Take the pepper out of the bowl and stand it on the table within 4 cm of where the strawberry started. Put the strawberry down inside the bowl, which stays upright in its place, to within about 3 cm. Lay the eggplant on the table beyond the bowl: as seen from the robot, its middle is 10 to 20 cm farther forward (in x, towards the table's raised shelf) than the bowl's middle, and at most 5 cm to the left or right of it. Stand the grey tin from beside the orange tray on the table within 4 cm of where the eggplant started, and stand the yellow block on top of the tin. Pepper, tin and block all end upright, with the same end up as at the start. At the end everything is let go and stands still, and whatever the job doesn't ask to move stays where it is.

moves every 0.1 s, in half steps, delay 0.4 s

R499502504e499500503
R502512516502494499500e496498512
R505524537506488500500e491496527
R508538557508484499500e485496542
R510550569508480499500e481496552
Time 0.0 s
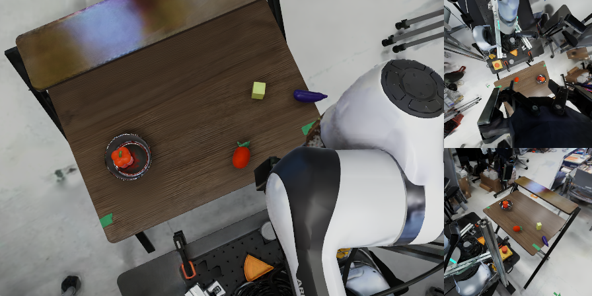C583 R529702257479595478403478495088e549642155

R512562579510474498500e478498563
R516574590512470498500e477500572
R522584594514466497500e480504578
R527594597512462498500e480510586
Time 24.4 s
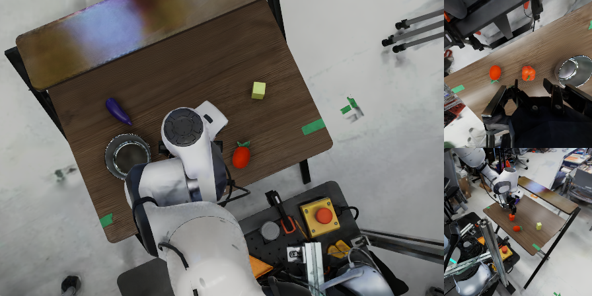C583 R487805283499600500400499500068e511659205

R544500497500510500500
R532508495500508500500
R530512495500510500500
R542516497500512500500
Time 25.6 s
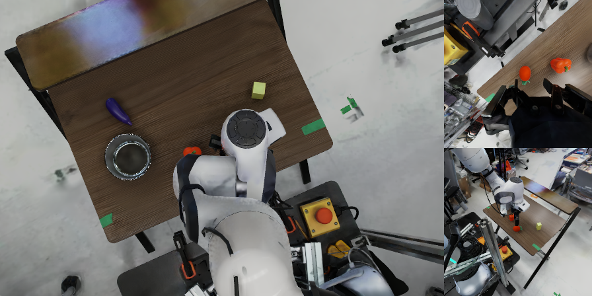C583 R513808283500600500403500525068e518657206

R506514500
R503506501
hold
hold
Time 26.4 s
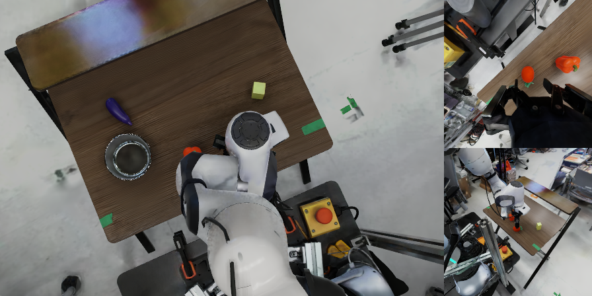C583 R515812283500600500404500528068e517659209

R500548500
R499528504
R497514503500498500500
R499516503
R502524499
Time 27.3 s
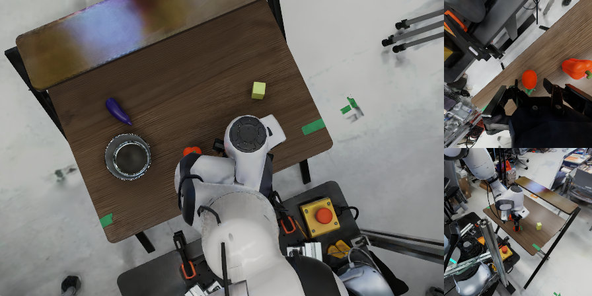C583 R515822282500600499404501527068e515665215

R501516504
R499508503
hold
hold
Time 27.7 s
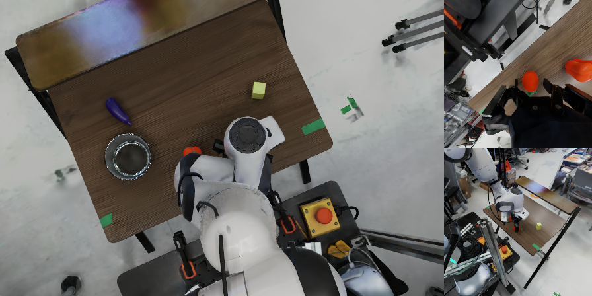C583 R515825282500600499404501527068e514667217

hold
R501500502500498500460
R500500500500498500460
R500500500500500500460
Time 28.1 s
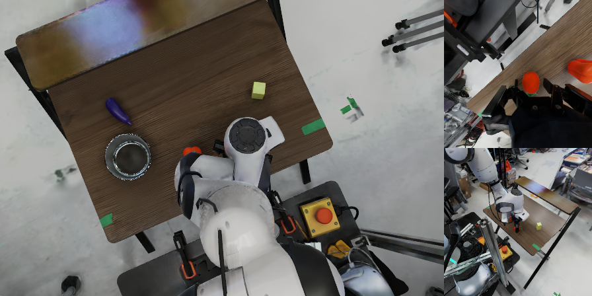C583 R515826283500600499404501527068e514668218

R500498500500500500460
R500498500500500500460
R500498500500500500462
R500450500500500500466
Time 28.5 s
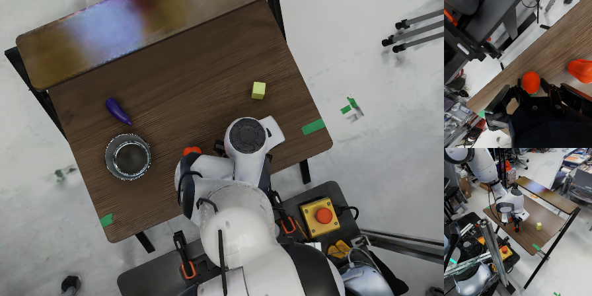C583 R515826283500600500404500526051e514668218

R500402500500500500466
R500416494498500501466
R501472491
R508520497
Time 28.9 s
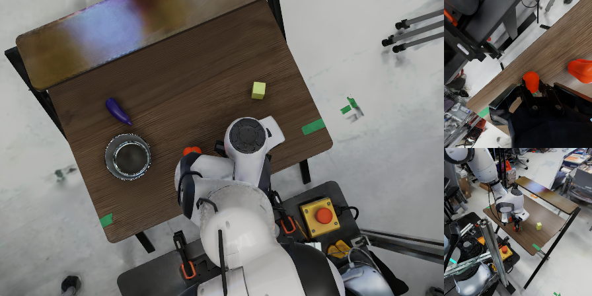C583 R515826283500600500404500526034e514668218

R501510502
R496494501
R500496500
hold
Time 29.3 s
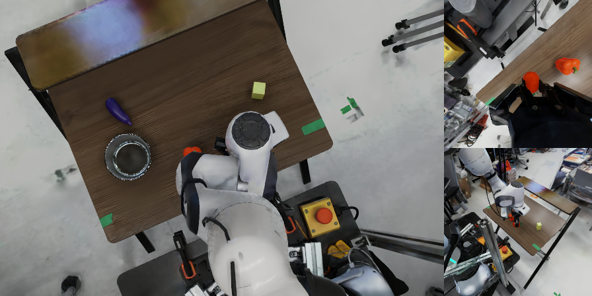C583 R515813282499600499404500527034e517660209

hold
hold
hold
R481470501502496499490
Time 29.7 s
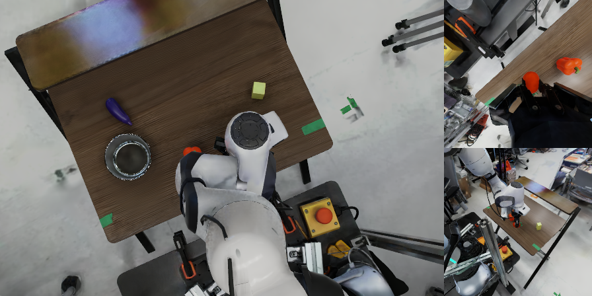C583 R515814283500600499404500527034e516660209

R463442499502492499490
R442440493500492500490
R443462491498494501490
R444488497499492498490
R438490499499492498490
R434492499499492498490
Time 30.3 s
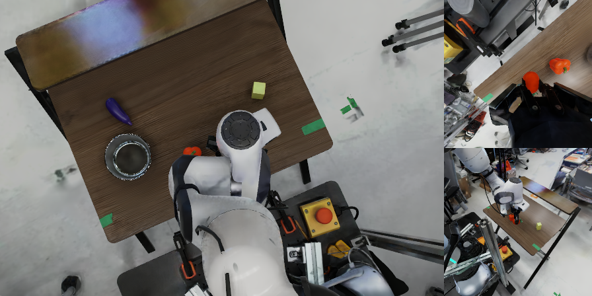C583 R509807283500600501403500523034e516658206

R438494499498492501490
R438498499500494500490
R436498500500494500490
R434502499499492498490
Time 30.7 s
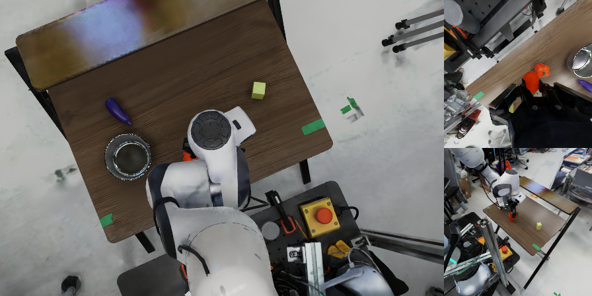C583 R496803282500600500401500517034e514656202

R434502499497492499490
R437500502499492498490
R436498500500492500490
R435502498500492500490
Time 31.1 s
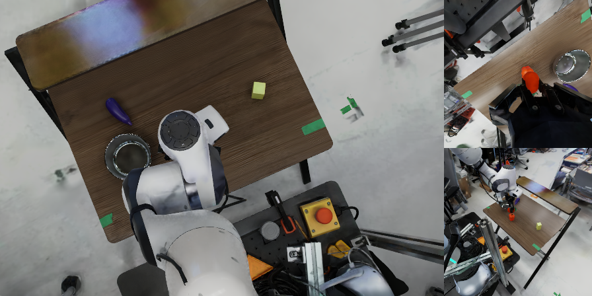C583 R485803282500600501401499512034e510657201

R435504498500494500490
R437506502499494498490
R434508501499492498490
R437514502499492498490
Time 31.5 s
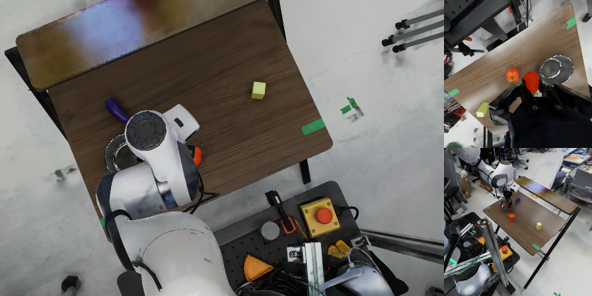C583 R469803281500600500400500504034e505660201

R439520501500492500490
R447532500500494500490
R455542499500496500490
R475552503
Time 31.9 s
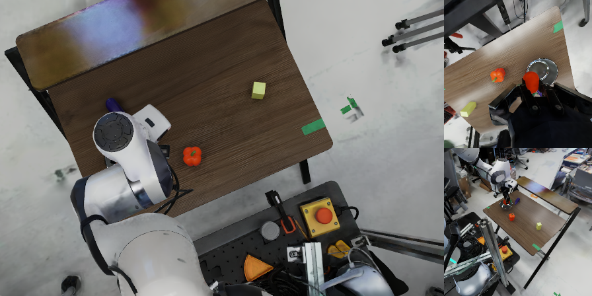C583 R455804281500600500400500499034e499665202

R491550503
R499540504
R499518503
R496514501
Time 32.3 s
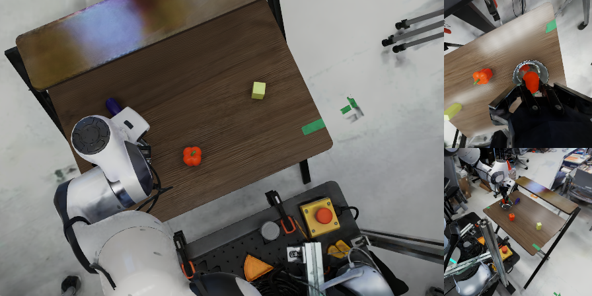C583 R445812281500600500400500494034e493671205

R497516499
R500522500
R499518503
R499512503
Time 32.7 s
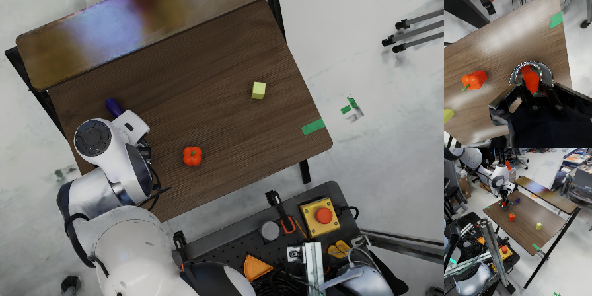C583 R445819281500600500400500494034e491676207

R499512503
R498516501
R498514501
R499506503
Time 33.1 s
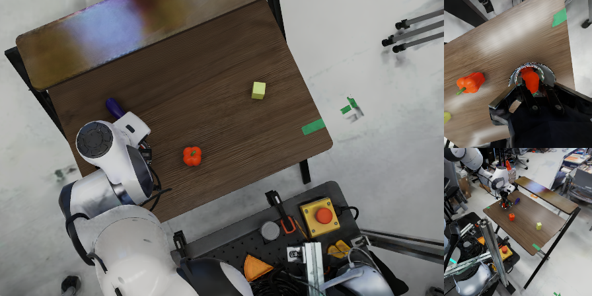C583 R445822281500600500400500494034e489678208

hold
hold
hold
hold
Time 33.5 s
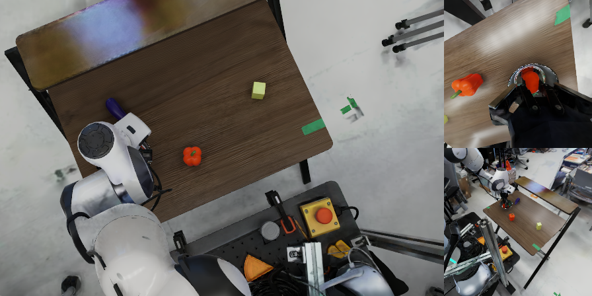C583 R445825281500600500400500494034e489680209

hold
hold
hold
hold
R500500500500500500522
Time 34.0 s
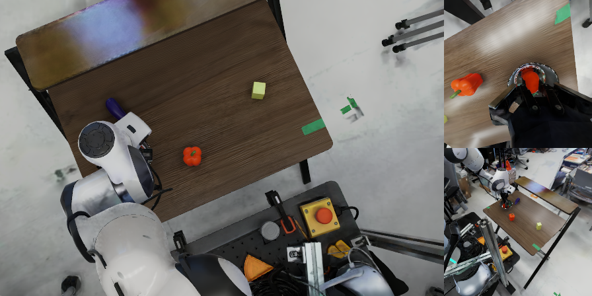C583 R445825281500600500400500495034e489680209

R499498498500500500522
R499498498500500500522
R500498500500500500516
R504454501500500500508
R509410501
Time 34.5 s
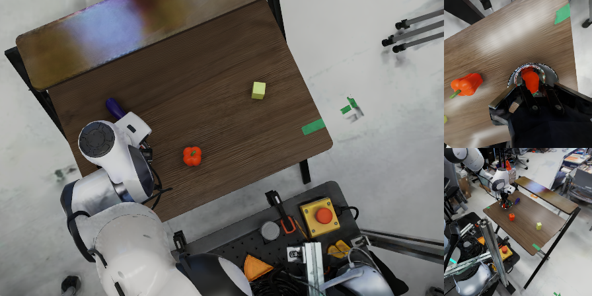C583 R445825281500600500400500494037e489680209

R533398498499496498500
R554426497499494498500
R566470501501494497500
R563478504502494499500
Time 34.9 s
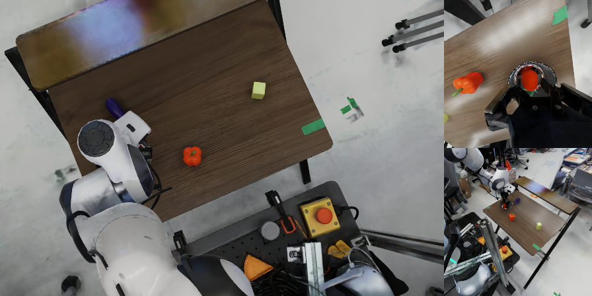C583 R444820282499600500400499494056e491677208

R565482502500492500500
R569488502500492500500
R570494504502494499500
R565494504502494499500
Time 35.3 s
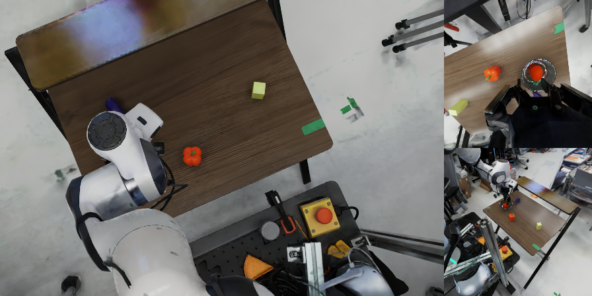C583 R455806282500600500400500491056e499666204

R536498500
R535500502
R533502503500496500500
R544502503
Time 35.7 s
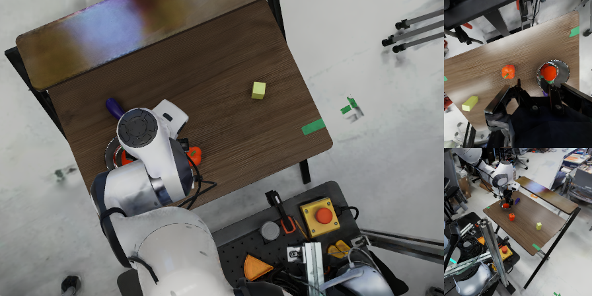C583 R467804282500600500401500487056e504662203

R529498502
R515504499502498499500
R513512500502496499500
R518514502
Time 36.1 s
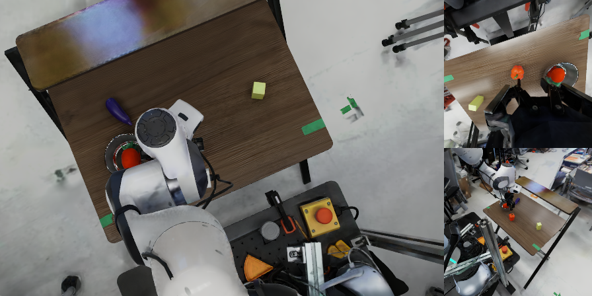C583 R477804283500600499401500484056e508660204

R515510505
R510508503
R509508501501498502500
R513512502
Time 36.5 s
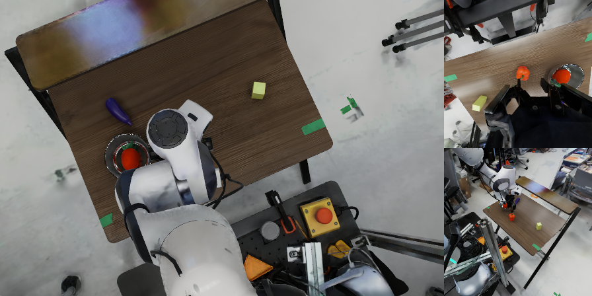C583 R481805282501600500402500482056e509659204

R510508503
R503506501
R496502501
hold
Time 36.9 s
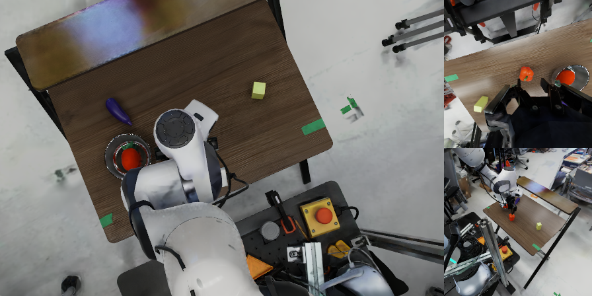C583 R483807283500600500402500481056e510660205

hold
hold
hold
hold
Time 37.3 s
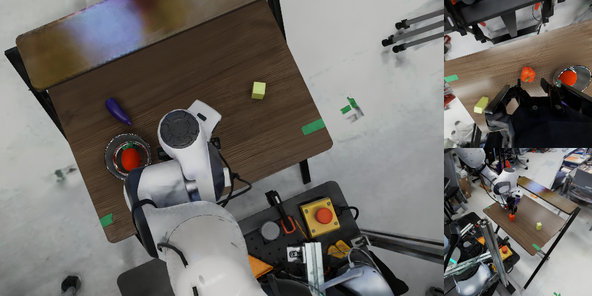C583 R484808283500600500402500481056e510660206

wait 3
R499524498500506500507
R501542497500514500507
R500550500500514500505
R499526503500508500500
R499514503
R500516500
R501524497500502500500
R501520502
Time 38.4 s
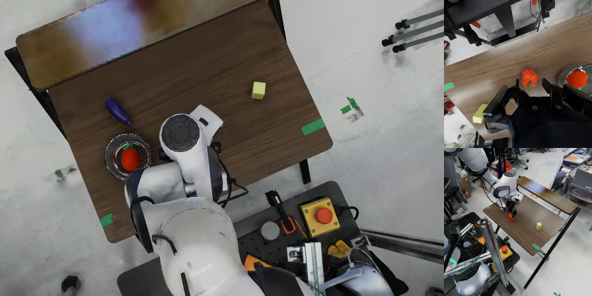C583 R484815283500600500401500488063e507664209

R498514501
R499512503500502500500
R501514502
R501514502
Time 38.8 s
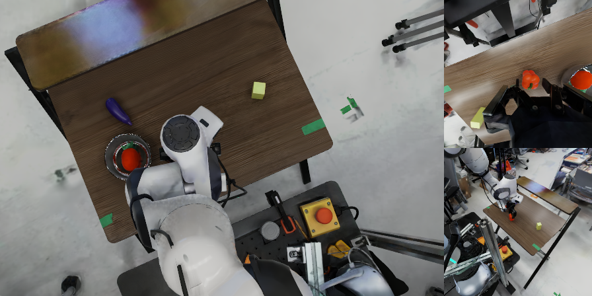C583 R484819282500600500401500490063e506667211

R500508500
hold
hold
hold
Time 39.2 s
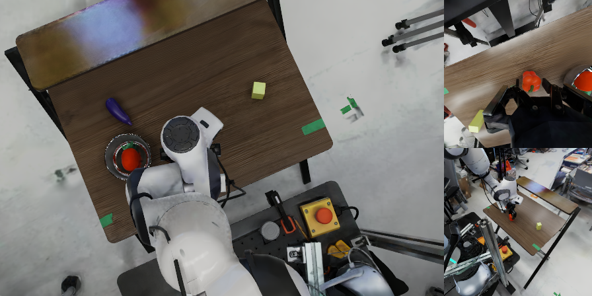C583 R484822283500600500400500491063e505668212

hold
R500498500500502500460
R500498500500502500460
R500498500500502500460
R499498498500500500460
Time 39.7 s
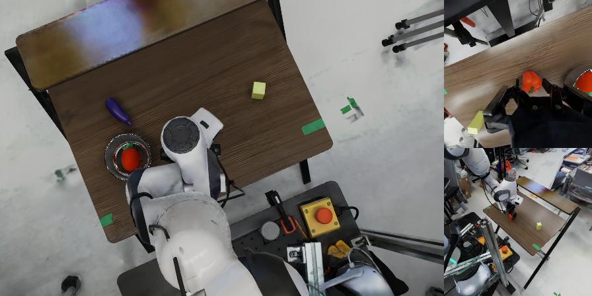C583 R484823283500600500400500491063e504669213

R499500498500500500460
R501500497500500500460
R502452499500500500460
R500402500500500500460
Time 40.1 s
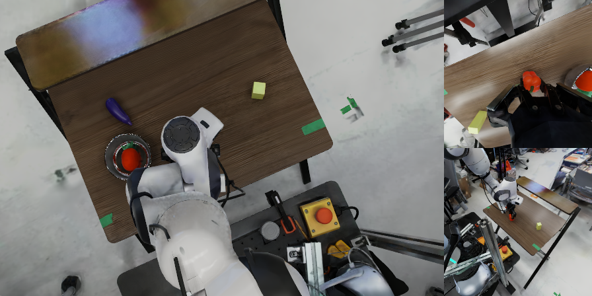C583 R484822283500600500400500492042e505669212

R499416498
R502472495
R507522502
R500512506
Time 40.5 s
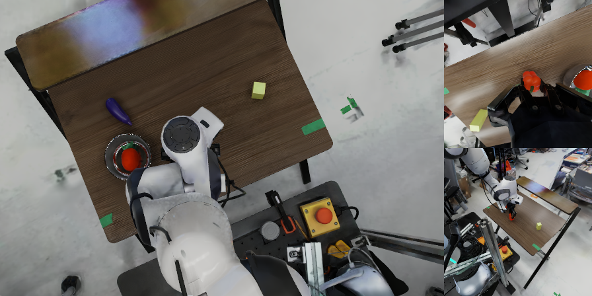C583 R484817283500600500400500491041e505667211

R495492504
hold
R504506499
R501504502
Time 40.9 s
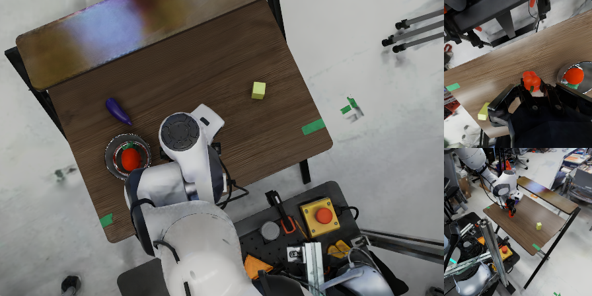C583 R484811283500600500400500491041e508662206

hold
hold
hold
hold
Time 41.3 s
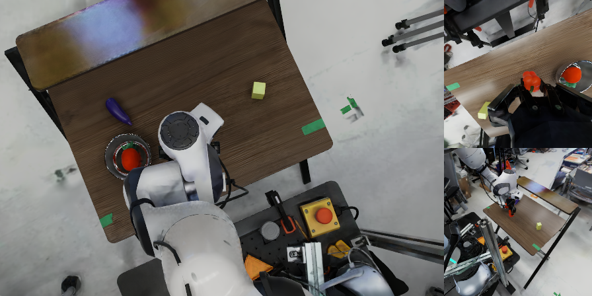C583 R484810283500600500400500492041e508661206

R530502500
R560502501
R582502502
R575500500
R566506499
R566512501
R540506500
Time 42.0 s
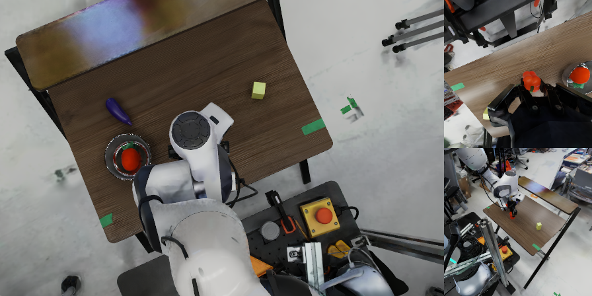C583 R492811283501600500400501492041e510661207

R532512499
R527518499
R543522501
R527512503
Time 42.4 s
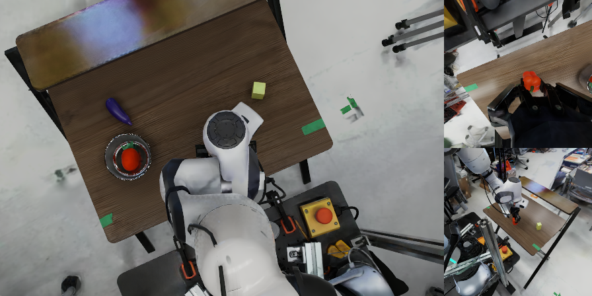C583 R506812284501600500400501492041e515660209

R504512499
R499518498
R506524500
R508518504
